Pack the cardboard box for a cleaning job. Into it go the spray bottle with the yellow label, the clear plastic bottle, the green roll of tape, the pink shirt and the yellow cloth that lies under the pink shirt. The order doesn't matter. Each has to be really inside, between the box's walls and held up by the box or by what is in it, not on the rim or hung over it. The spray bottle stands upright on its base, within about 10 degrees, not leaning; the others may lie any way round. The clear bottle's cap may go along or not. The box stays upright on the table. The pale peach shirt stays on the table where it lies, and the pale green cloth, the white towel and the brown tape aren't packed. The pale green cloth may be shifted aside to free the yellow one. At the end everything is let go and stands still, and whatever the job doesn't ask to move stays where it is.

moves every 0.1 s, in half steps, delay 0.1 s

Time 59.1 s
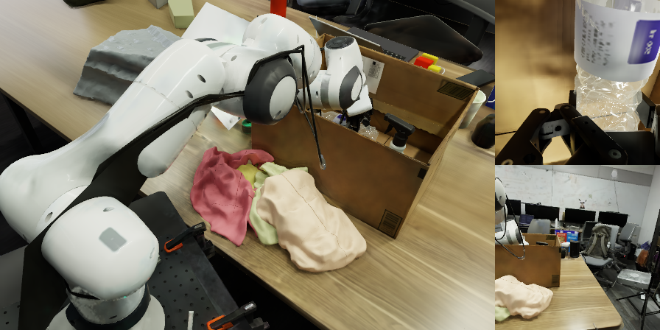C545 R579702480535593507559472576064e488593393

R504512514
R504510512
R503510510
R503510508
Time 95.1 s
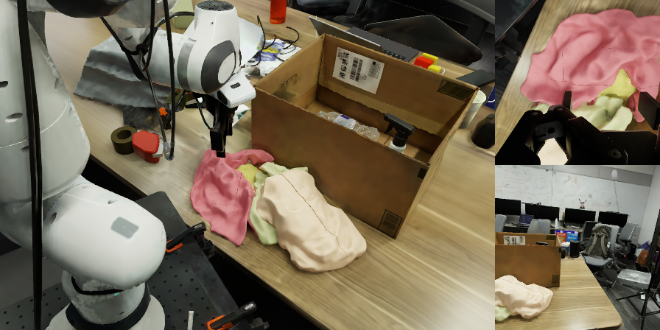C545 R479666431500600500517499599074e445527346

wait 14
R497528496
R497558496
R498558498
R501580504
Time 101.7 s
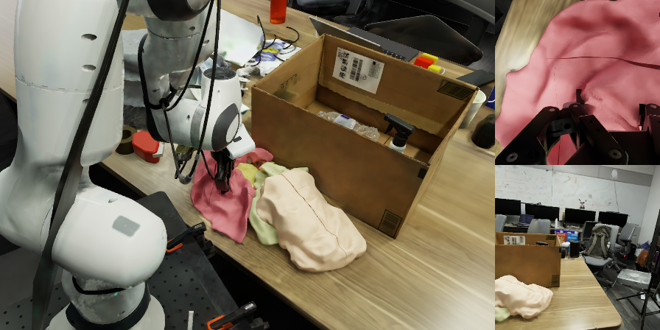C545 R479701431500600500518500598050e458541375

R498502498498500500460
hold
hold
hold
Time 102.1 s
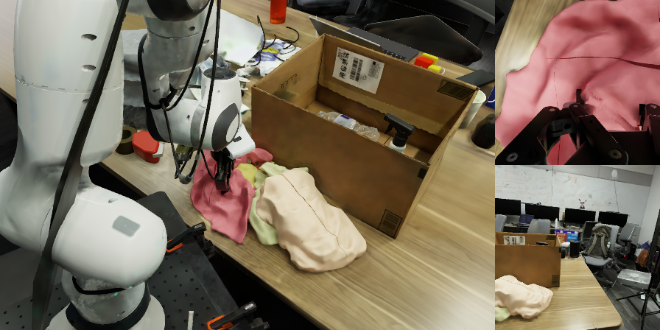C545 R479701431500600500518500598050e458541375

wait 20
R502492502
R502482502
R500472500
R498460498
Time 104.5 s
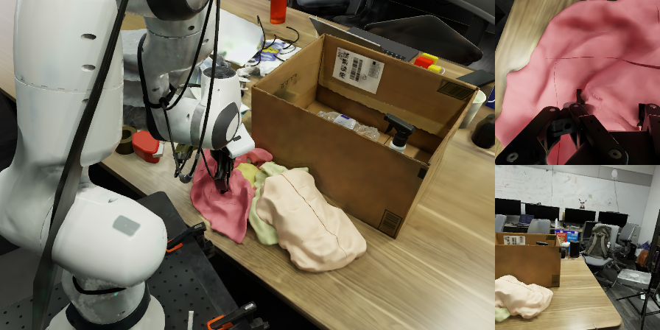C545 R479701431500600499518501598049e458541374

R492432497
R483406496
R475376494
R468356489
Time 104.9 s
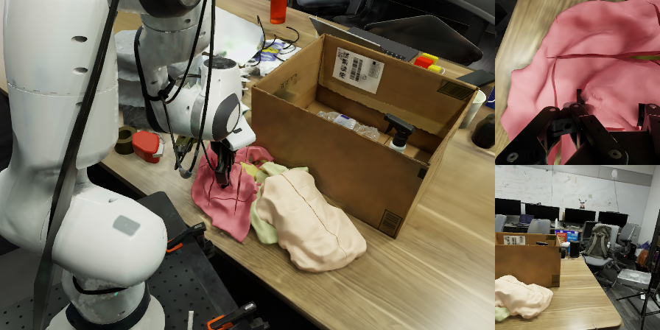C545 R479695432501600498517502598049e456538370

R463336483
R460326478
R464322477
R468322474
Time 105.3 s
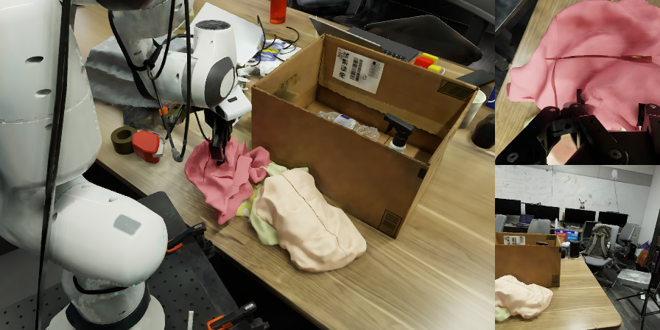C545 R477674433501600497518502598048e449530354

R474326477507500503460
R483328480507500503460
R490330485505498503460
R495332491505496503490
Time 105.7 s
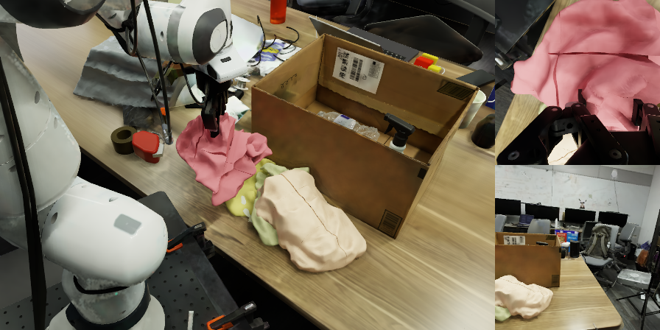C545 R476650431501600498520502598046e440525336

R497334496505496503490
R500336498505494503490
R502338500505494503490
R504338499505494503490
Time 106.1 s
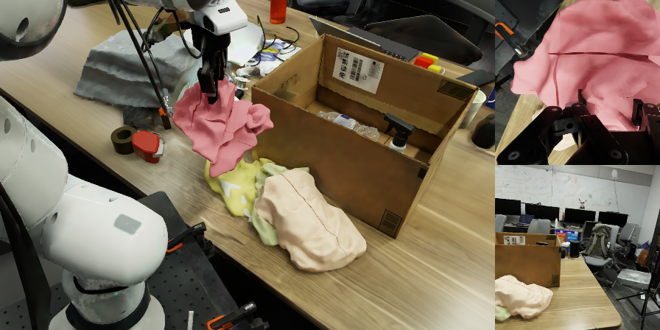C545 R477626431502600498520501598046e436525324

R504352501503496506490
R502366502503494506490
R499412504503494506490
R495452505503494506490
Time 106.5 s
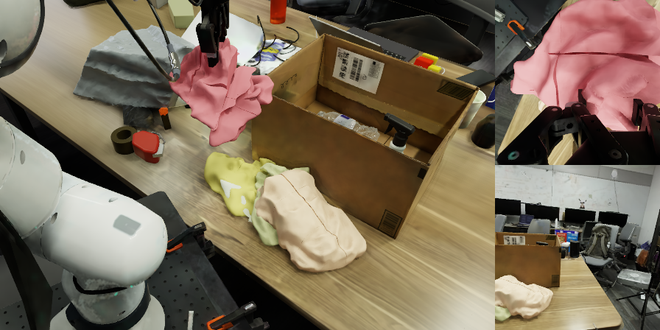C545 R478604430502600499520501598046e434526320

R493484505503494506490
R490498503503494506490
R490500503503494506490
R490500503503494506490
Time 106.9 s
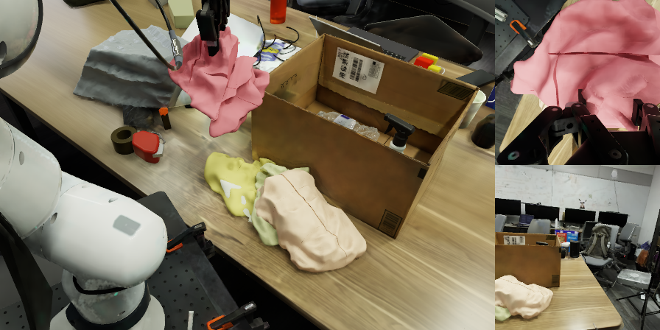C545 R479600430502600499520501598046e433526319

R492500503503494504490
R494500503
R496500503
hold
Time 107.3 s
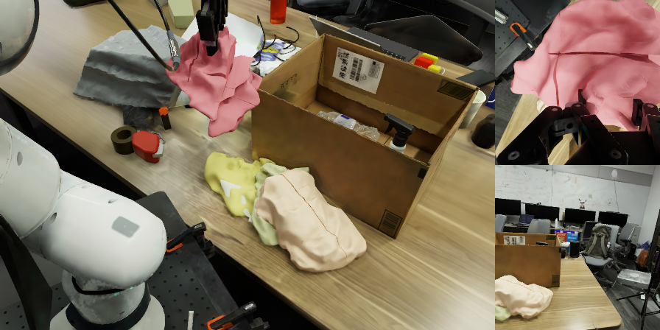C545 R478600431500600500518500598046e433526320

hold
hold
hold
R527498516502506498490
R551498533504512497490
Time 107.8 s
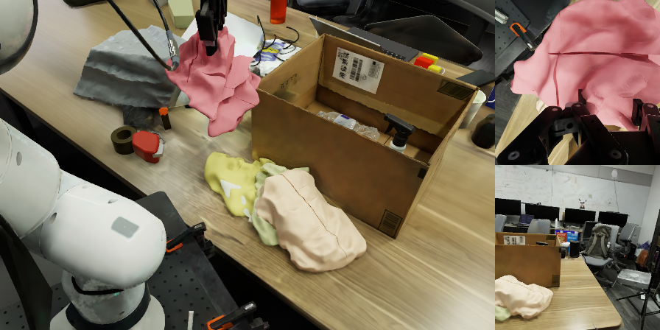C545 R478600431500600500517500598046e433526320

R554500537504512497490
R568502549502514498490
R575504556502516498490
R586502564502518498490
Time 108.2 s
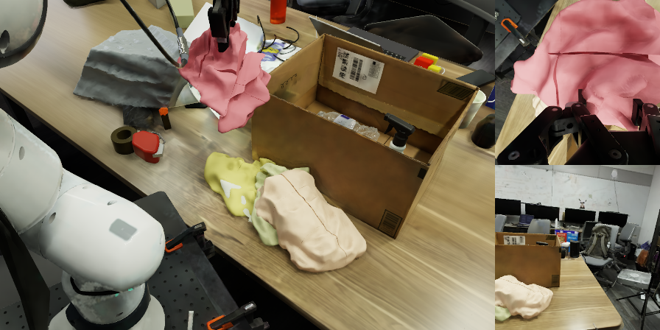C545 R484599434500600502522498598046e434525324

R570502552502516498490
R575504554502516498490
R577502557501518496490
R586502562501520496490
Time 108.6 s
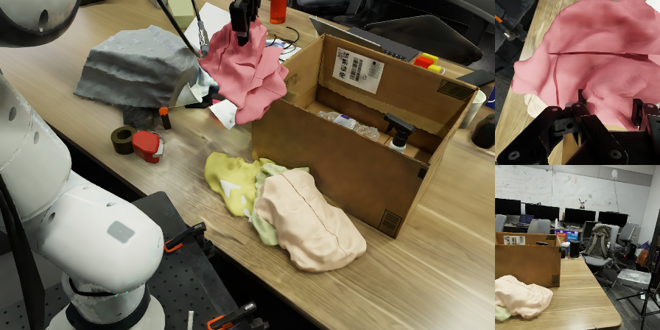C545 R494600441500600504527496596046e439525332

R570502550501518496490
R575504554501518496490
R579504557501520494490
R588502562501520494490
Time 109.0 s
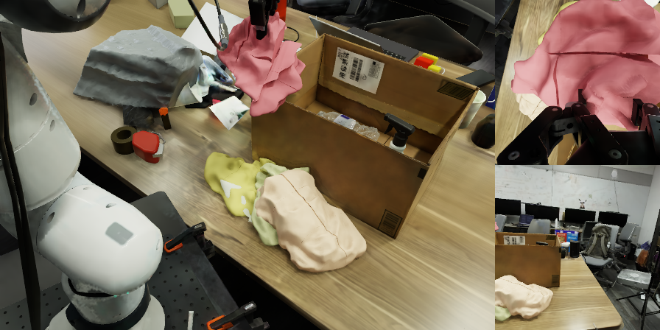C545 R504600447501600506534494594046e444526339

R572502550499518494490
R578504551499518494490
R583506554499518494490
R592504559501520494490
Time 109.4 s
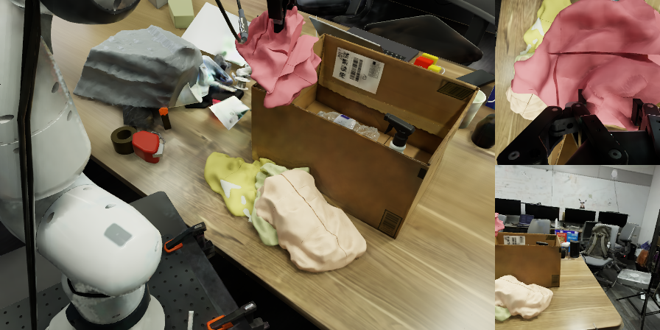C545 R513599454502600508540492591046e449527346

R574504550499518494490
R576506551499518494490
R579506555499518494490
R588504560499520494490
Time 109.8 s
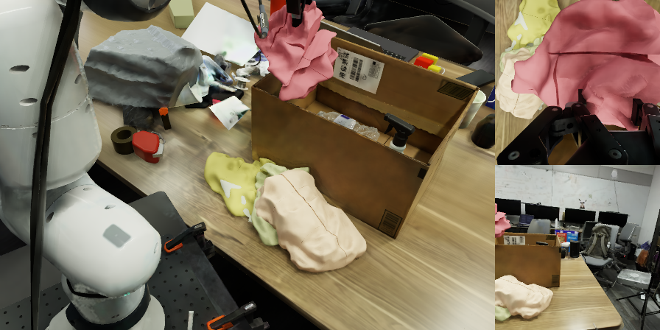C545 R523599460503600509546490588046e455530354

R572506548499518496490
R574508548497518496490
R574508552497520496490
R581506557497522496490
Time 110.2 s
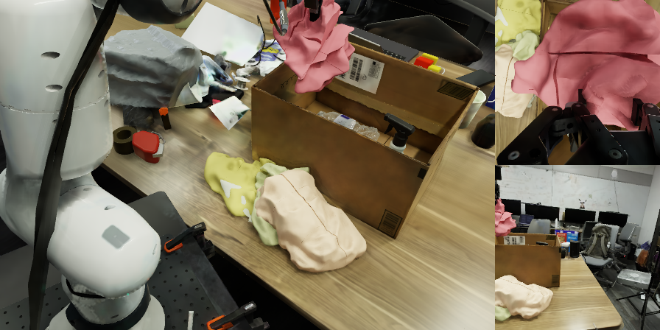C545 R534599466506599511551487585046e460534361

R566508547498518498490
R563528545498516498490
R561544546498516498490
R564556549498516500490
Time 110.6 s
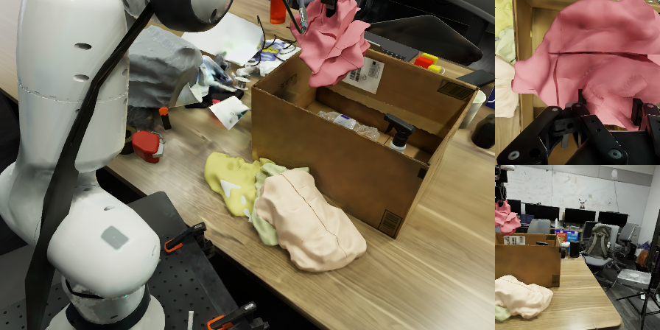C545 R544600472507599512556486581046e467540368

R551576541496514501490
R535592533494510501490
R522602525494508501490
R511576523496506501490
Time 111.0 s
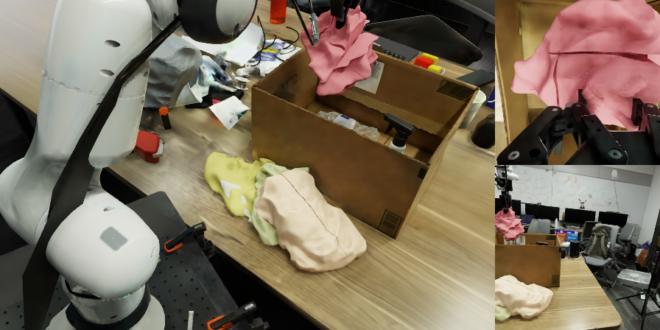C545 R551611476507599510560488579046e472547374

R507574517498506498490
R502578512498506498490
R501592508498506500490
R496578503496506501490
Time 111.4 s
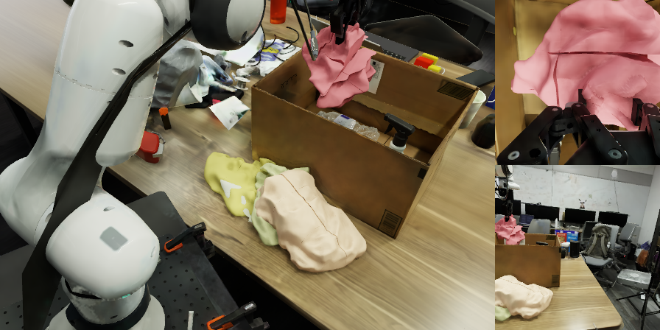C545 R552622478506599509560489579046e474551377

R496584501496506501490
R496588499496506499490
R494598499496506499490
R494580499496506499490
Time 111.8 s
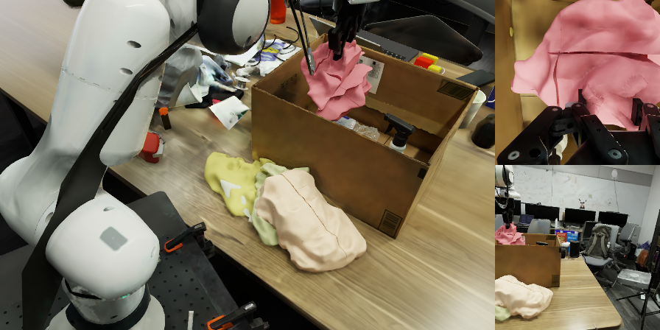C545 R552633479505600508560491579046e475553379

R494584499496504499490
R494588499496504501490
R494598499496504501490
R493580497
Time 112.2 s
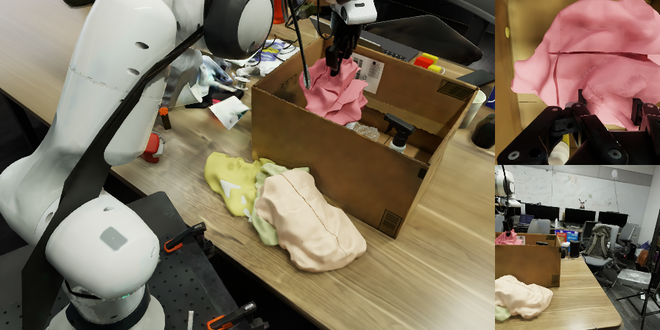C545 R552645479503600507560493579046e477556381

R495586497
R496588499496504499490
R495596497
R494580499
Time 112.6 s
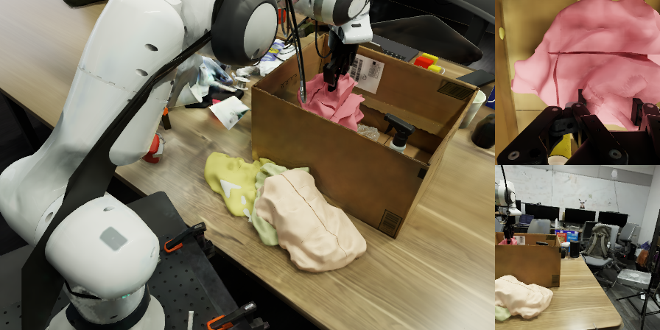C545 R552656478502600506561494579046e479560383

R494576499
R494568499496504499490
R493562497
R495556497
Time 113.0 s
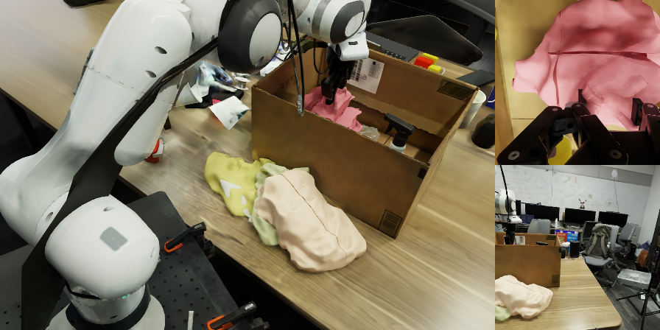C545 R552667478502600505561495579046e480564385

R496550499
R496540499
R496542499496502499490
R496546499
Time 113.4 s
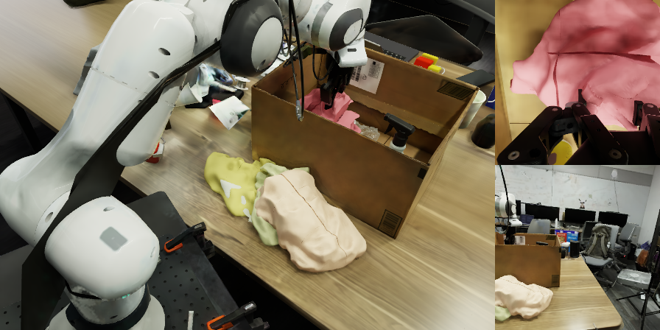C545 R552670478501600505561495579046e481565386

R496550499
R496554499
R496556501
R496558501
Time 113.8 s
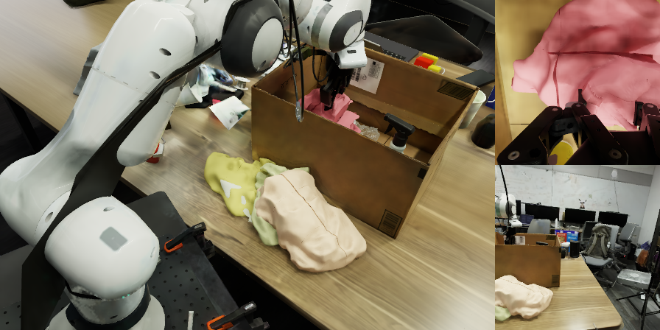C545 R552671478501600505562496579046e481566386

R496558501
R496556501
R496556499
R496556499
R496556499
R496556499
R496556499
R496556499
R496530499496502499525
R496504499496502499525
R496470499494502499525
R496436499494502499519
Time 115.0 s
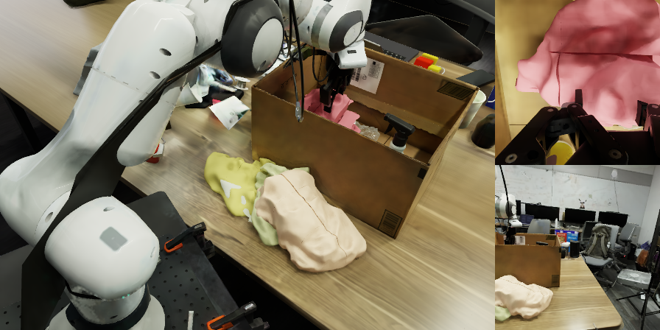C545 R552671479501600505562495579057e481566386

R493402497494490499509
R491380493494480499500
R488376490493464497500
R488382488493454497500
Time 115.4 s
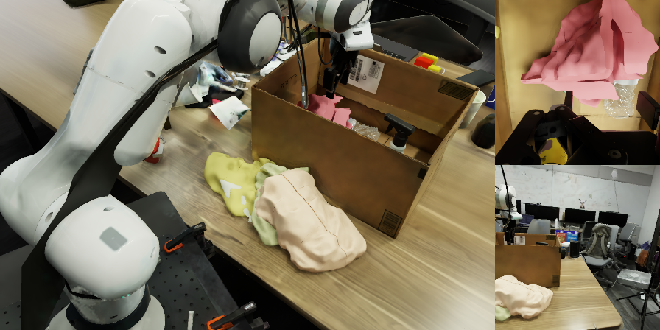C545 R553657480501600505557495582071e480563385

R482392485492448497500
R476400485492446497500
R457414480492444497500
R438424475492444497500
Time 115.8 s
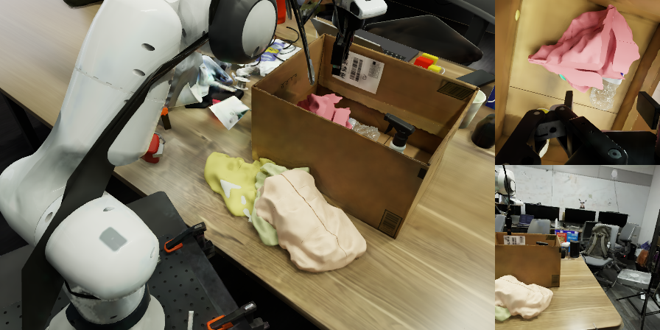C545 R552639479501600506535494593071e477557382

R418448468492444497500
R401472460489446496500
R415492456489460496500
R410504453489460496500
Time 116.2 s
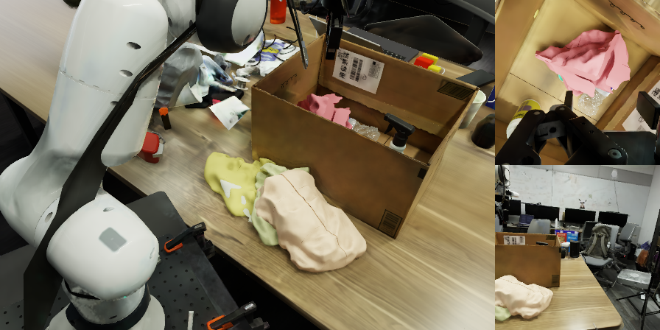C545 R542629479499600506510494599071e474551378

R408510451493458495500
R423512457495464493500
R417512456495462493500
R410510455495458493500
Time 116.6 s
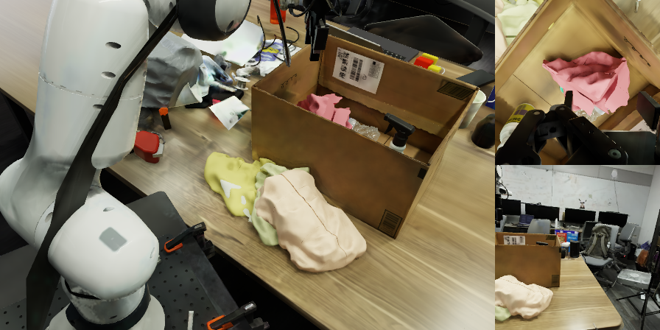C545 R531629476497600504491496599071e469544373

R425510458495464493500
R419508457495462491500
R415508456497458490500
R427508460497464490500
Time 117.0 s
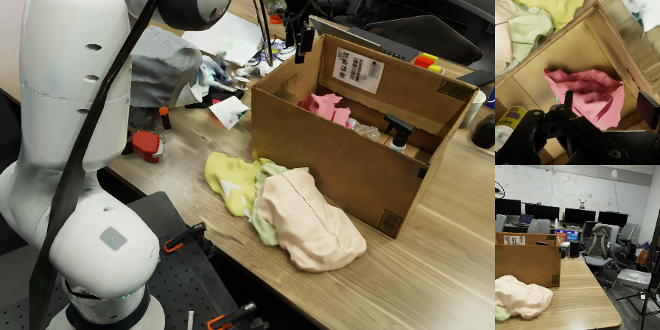C545 R520629473497600503472496596071e464539368

R421508457497462492500
R417506456497458492500
R431508460497464492500
R425506460497462492500
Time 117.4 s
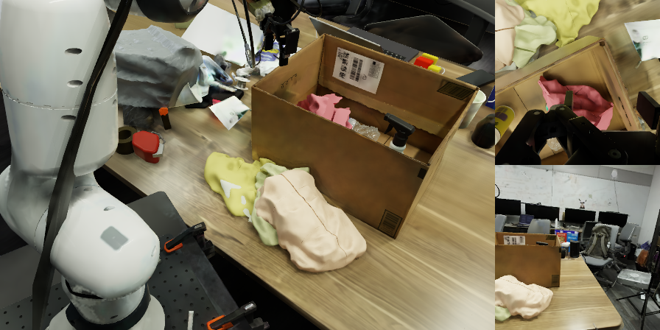C545 R508629470497600502454497589071e459535364

R419506459499460492500
R432506464499466492500
R426506462499462492500
R419506459499458492500
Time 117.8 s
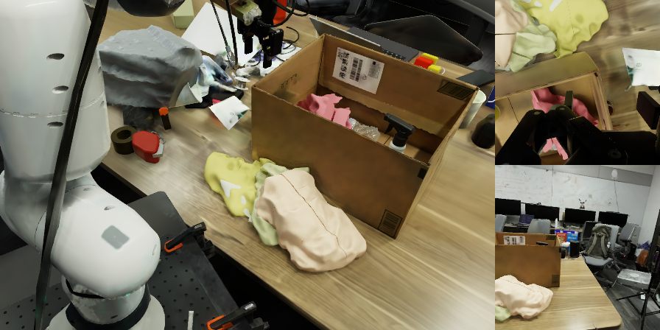C545 R498629467497600501439497579071e455532360

R432506466499464492500
R426506464501462492500
R422504463501460494500
R434506465501466494500
